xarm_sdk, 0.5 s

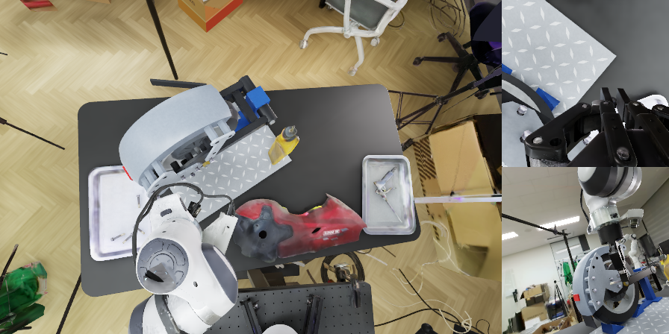R 433 222 218, 12 0 -99, -87 48 -10, 13. Camera 461 135 904, 15 -15 -98, -13 -98 13
arm.set_servo_cartesian([433.1, 222.3, 217.7, -174.0, 3.4, -118.6])
arm.set_gripper_position(123)

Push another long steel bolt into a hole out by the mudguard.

arm.set_servo_cartesian([474.8, 146.9, 247.8, -172.5, 4.2, -145.3])
arm.set_gripper_position(0)
